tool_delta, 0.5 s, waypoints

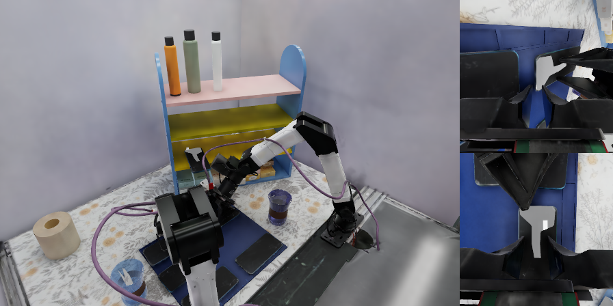R -54 720 694, -55 66 -51, -68 0 73, 39. L -96 727 635, 23 71 67, 54 -67 52, 17. Camera 750, 0 54 84, 100 0 0

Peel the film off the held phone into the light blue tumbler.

R473490507503491506501 L502511492500500500483
